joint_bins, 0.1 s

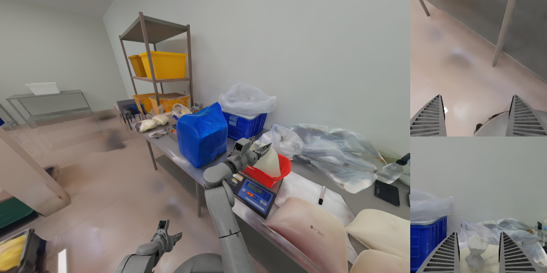R joints -60 22 -26 -113 -30 -19 -63, 542 -257 305, 64 -76 9, -77 -64 0, 74. L joints 84 0 0 -113 0 48 0, 344 232 -226, 51 1 -86, 0 -100 -1, 119. Base. Camera 50 25 623, 86 1 -50, 1 -100 0

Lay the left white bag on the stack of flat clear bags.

127 128 128 130 127 132 128 159 128 128 128 128 128 128 128 253 128 128 128
